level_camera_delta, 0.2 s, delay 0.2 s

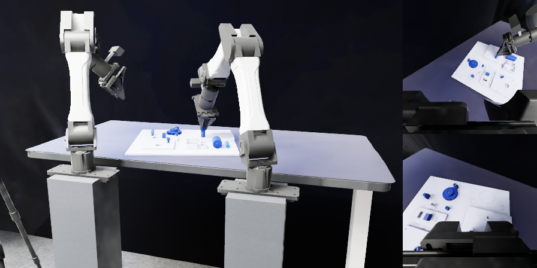R 8 286 1362, -19 71 67, 96 1 26, 13. L -317 172 1401, 67 65 36, 49 -2 -87, 73. Camera 343, 0 22 98, 100 0 0

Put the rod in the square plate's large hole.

R469447477499491499487 L500500500500500500501
